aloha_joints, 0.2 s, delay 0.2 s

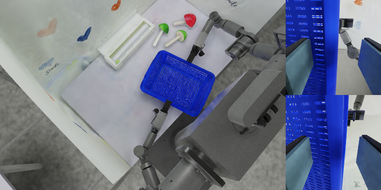R joints 129 -76 84 24 -98 106 146, 309 -274 107, -25 94 -22, -6 22 97, 44. L joints 94 102 -68 -77 -87 50 16, 230 -8 103, 29 -96 -1, 0 -1 100, 46. Camera 142 271 1234, 18 -19 -96, -72 -69 0
[1.648, 1.782, -1.185, -1.347, -1.515, 0.868, 0.275, 0.56, 2.251, -1.327, 1.461, 0.410, -1.706, 1.854, 2.552, 0.53]

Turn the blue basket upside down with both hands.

[1.628, 1.752, -1.104, -1.328, -1.583, 0.793, 0.290, 0.44, 2.231, -1.339, 1.461, 0.443, -1.705, 1.842, 2.569, 0.41]
